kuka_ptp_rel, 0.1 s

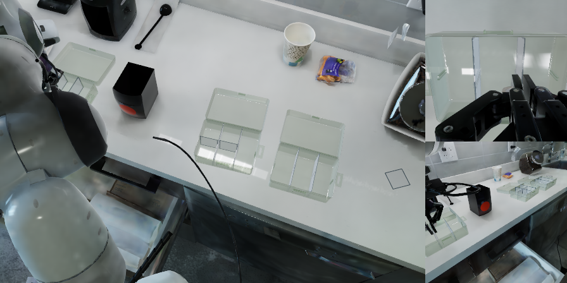R joints 32 33 0 -92 -2 124 48, 590 359 59, 1 -3 -100, 26 96 -3, 5. Camera -1 -151 962, 45 4 -89, 9 -100 0

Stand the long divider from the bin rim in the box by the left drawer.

PTP_REL {A1 0.01, A2 -0.05, A3 -0.02, A4 -0.06, A5 0.02, A6 0.02, A7 0.00}
GRIP(0.0)
